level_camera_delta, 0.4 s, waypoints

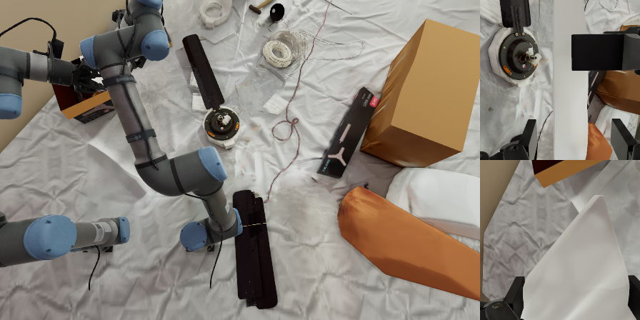R -439 759 577, -62 77 -17, 74 64 20, 79. L -440 740 510, 74 64 20, 62 -76 17, 60. Camera 1318, 0 95 30, 100 0 0

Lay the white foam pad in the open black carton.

R500500500500500500459 L500500500500500500457
